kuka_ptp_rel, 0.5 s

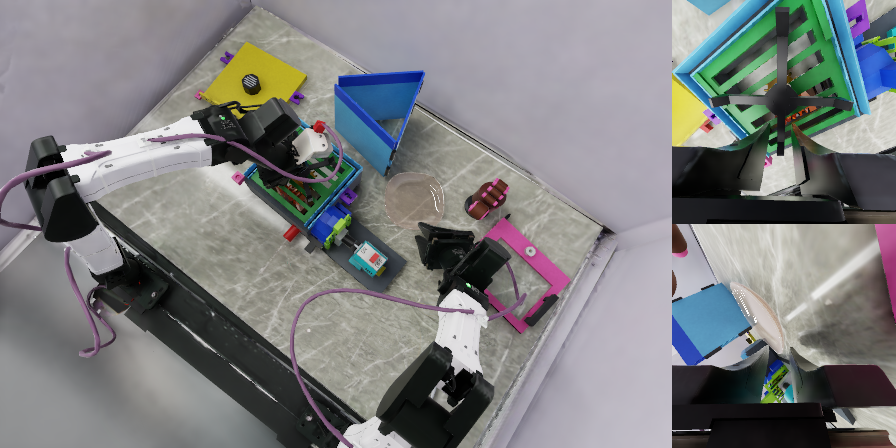R joints -2 122 71 -1 -31 65, 480 -204 37, 54 51 -67, -59 -34 -73, 34. L joints -24 109 89 -46 5 12, 388 128 115, 33 -25 -91, -61 -79 0, 35. Camera 201 -149 883, 20 15 -97, 58 -81 0

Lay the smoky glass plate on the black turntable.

R: PTP_REL {A1 0.43, A2 1.18, A3 1.58, A4 -0.09, A5 0.25, A6 0.30}
R: GRIP(34.3)
L: PTP_REL {A1 1.15, A2 -4.40, A3 4.14, A4 -8.59, A5 0.02, A6 -0.15}
L: GRIP(34.5)
